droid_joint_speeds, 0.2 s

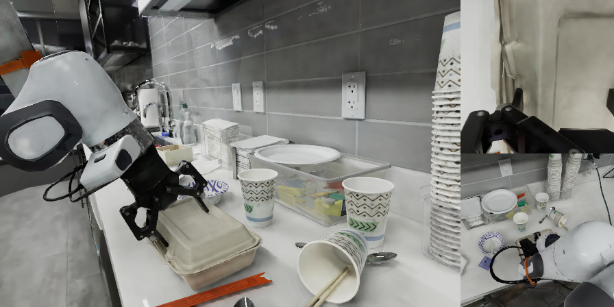R joints -13 -8 6 -171 17 192 77, 418 -94 59, 45 -12 -88, 87 -17 46, 89. Camera 151 -544 307, 63 75 -21, 75 -66 -7

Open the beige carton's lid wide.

[-0.27, -0.20, 0.35, -0.03, 0.22, -0.23, -0.14, 0.24]
